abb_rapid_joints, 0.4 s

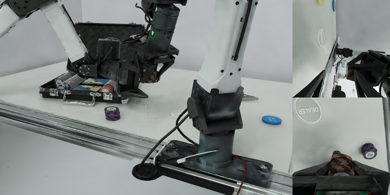R joints 49 80 55 -47 -6 -18, 180 -165 118, 12 31 -94, -92 38 1, 39. L joints -56 141 77 58 52 -89, 206 -138 85, -32 -95 -8, 4 -10 99, 65. Camera -497 -514 318, 84 44 -32, 47 -88 1
T_ROB_R: MoveAbsJ [49.1,79.6,55.1,-47.3,-6.1,-17.6], vmax, fine, tool0;
T_ROB_R: g_MoveTo 39.4;
T_ROB_L: MoveAbsJ [-55.8,140.6,76.6,57.7,51.9,-89.5], vmax, fine, tool0;
T_ROB_L: g_MoveTo 65.3;

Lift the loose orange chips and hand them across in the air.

T_ROB_R: MoveAbsJ [49.2,79.5,55.2,-46.8,-6.0,-17.3], vmax, fine, tool0;
T_ROB_R: g_MoveTo 29.1;
T_ROB_L: MoveAbsJ [-57.6,140.2,78.8,61.2,52.5,-91.1], vmax, fine, tool0;
T_ROB_L: g_MoveTo 65.7;
